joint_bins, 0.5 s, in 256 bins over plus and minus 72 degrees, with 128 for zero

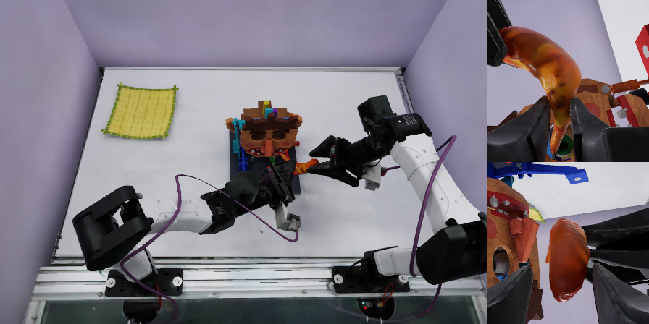R joints 10 77 73 -74 -32 119, 244 -139 218, 7 56 -83, -97 23 8, 44. L joints -62 88 39 38 0 98, 246 -84 191, 46 -87 -19, 2 23 -97, 17. Camera -164 54 954, 49 -2 -87, -2 -100 1

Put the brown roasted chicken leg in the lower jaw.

130 133 129 125 129 129 139 128 128 128 128 128 128 0
